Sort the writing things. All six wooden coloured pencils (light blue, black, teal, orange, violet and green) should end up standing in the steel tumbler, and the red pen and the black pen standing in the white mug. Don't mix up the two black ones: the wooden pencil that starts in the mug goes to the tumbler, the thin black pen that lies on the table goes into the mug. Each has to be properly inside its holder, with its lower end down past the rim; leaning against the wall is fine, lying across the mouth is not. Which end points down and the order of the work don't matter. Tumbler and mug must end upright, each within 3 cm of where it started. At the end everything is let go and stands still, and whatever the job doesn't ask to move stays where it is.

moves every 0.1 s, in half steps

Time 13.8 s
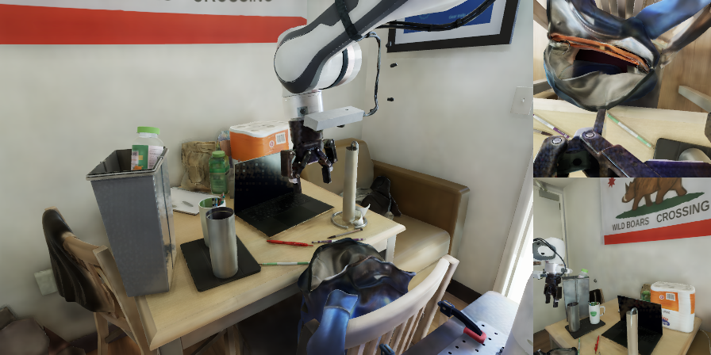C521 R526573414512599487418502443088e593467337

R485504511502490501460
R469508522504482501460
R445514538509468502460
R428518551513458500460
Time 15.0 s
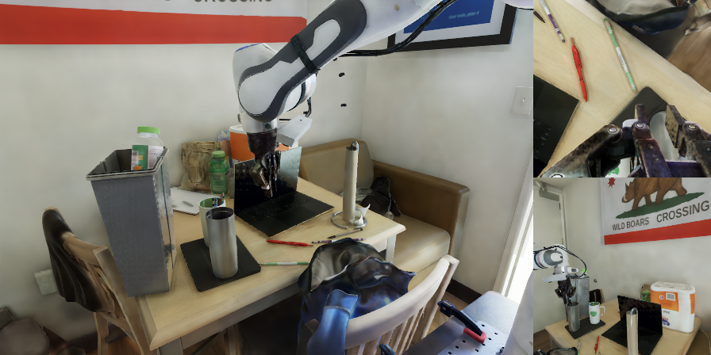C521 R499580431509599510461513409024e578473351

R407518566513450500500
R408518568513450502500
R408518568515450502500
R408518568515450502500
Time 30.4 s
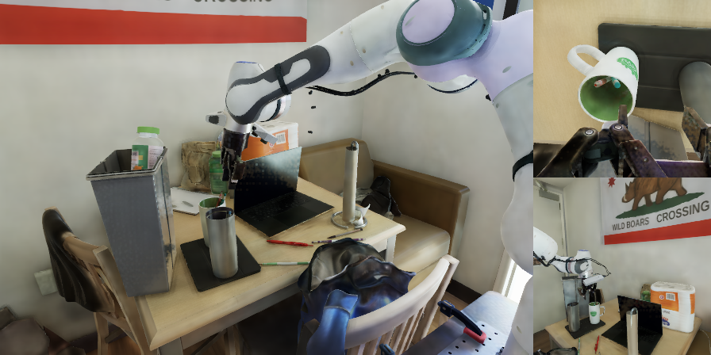C521 R468586463478597504544514411054e574497386

R476508551491488517500
R478506546491488517500
R482506543492490515500
R485504534491492513500
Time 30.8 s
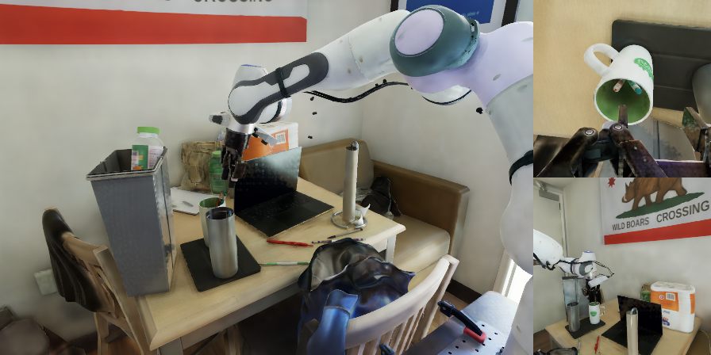C521 R467587469473596503546515413054e574502390

R488504529491492511500
R489504524491492511500
R490502524491492511500
R493504525491492511500
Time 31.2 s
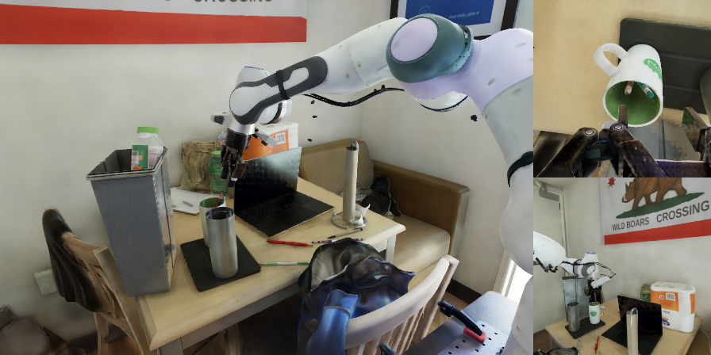C521 R466588472470595502548517414054e573505392

R495504525490492509500
R496504522490494509500
R496502516492494507500
R497500509492496507500
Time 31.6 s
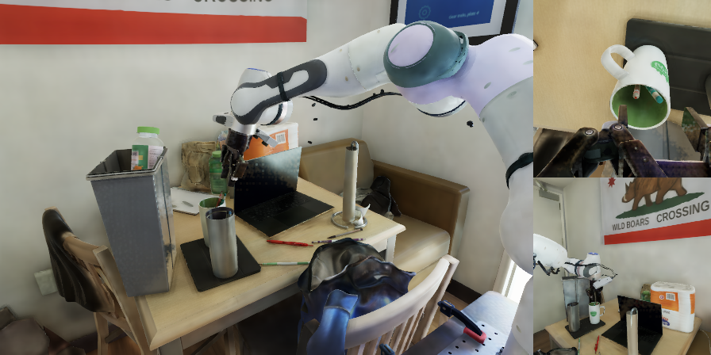C521 R465589474468595501548517414054e573507393

R497500505491496505500
R499498502491496505500
R499498504491496505500
R501500504491496505500
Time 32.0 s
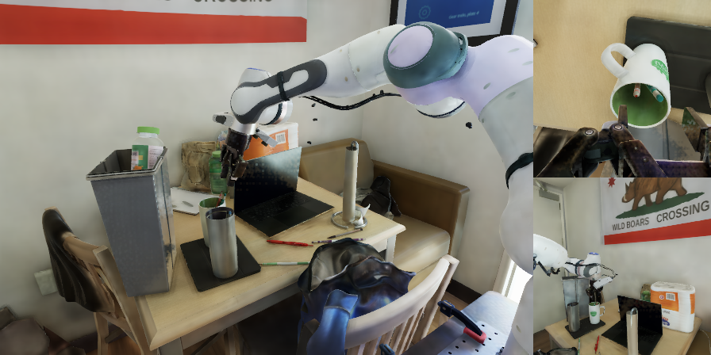C521 R465588474468595500549517414054e573508393

R500500506493496504500
R499502504495498504500
hold
hold
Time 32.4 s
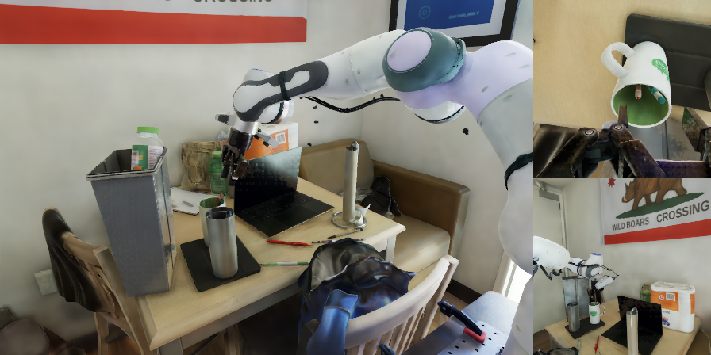C521 R465589475466594497549515414054e574510395

R499498496
R499498496
hold
hold
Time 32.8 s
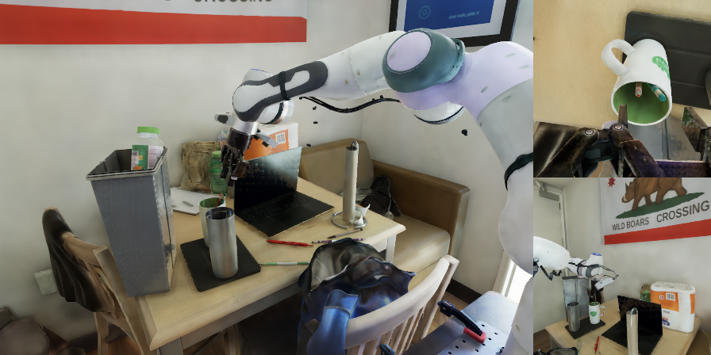C521 R464589475465594497550515415054e574510395

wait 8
R504498499
R504500501
R504500501
R504502499
hold
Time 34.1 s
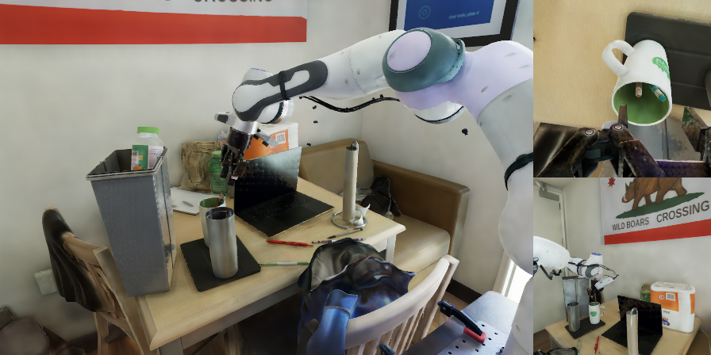C521 R465588475466594497550515415054e573510395

hold
hold
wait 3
R492518500
R485538500499498498500
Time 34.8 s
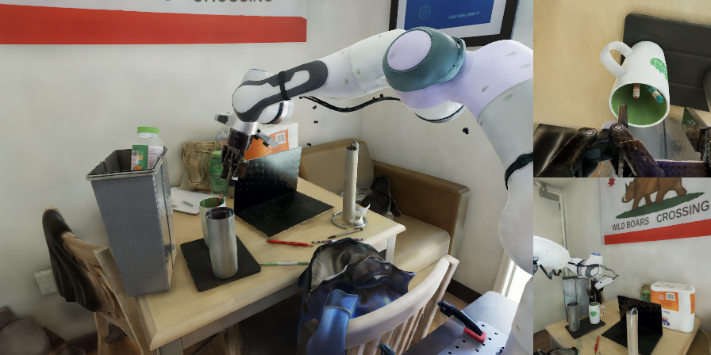C521 R465589475467594497550515415054e573510395

R477554501
R471564500
R468564505
R467558514
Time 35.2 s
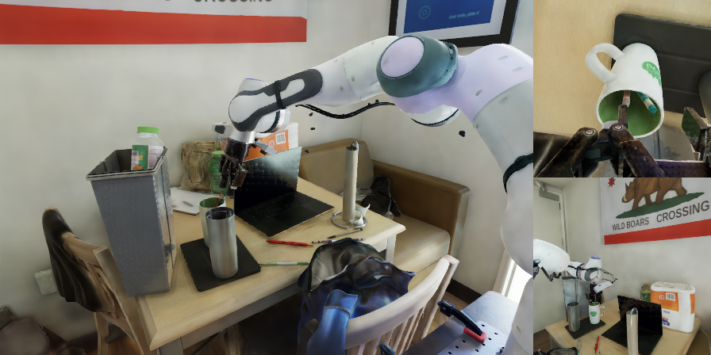C521 R464597472469595495552512415054e571512395

R468548520504502505500
R470540524504502505500
R474534518
R475534514
